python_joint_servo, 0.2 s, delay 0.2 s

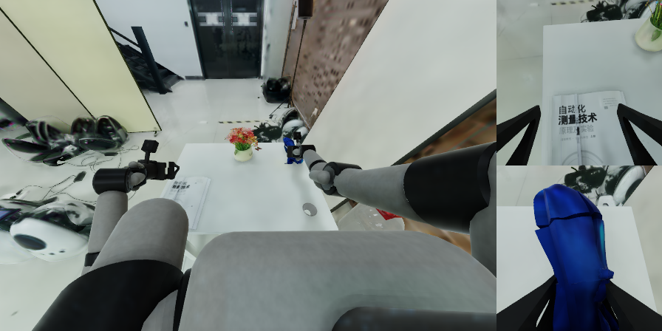R joints -32 -7 15 -40 -9 21 -8, 729 -214 34, 77 2 -64, 3 -100 0, 40. L joints 24 35 45 -139 28 67 -32, 470 401 169, 77 -9 -63, -11 -99 0, 89. Torso joints 620. Base. Camera 63 58 597, 70 0 -72, -1 -100 0
right.servo_j([-0.556, -0.118, 0.265, -0.698, -0.159, 0.366, -0.144])
right.gripper.move(0.040)
left.servo_j([0.415, 0.618, 0.793, -2.422, 0.481, 1.163, -0.557])
left.gripper.move(0.089)
torso.move(0.620)
base.move(0.000, 0.000, 0.000)

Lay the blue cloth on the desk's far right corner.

right.servo_j([-0.552, -0.124, 0.284, -0.699, -0.182, 0.359, -0.141])
right.gripper.move(0.034)
left.gripper.move(0.090)
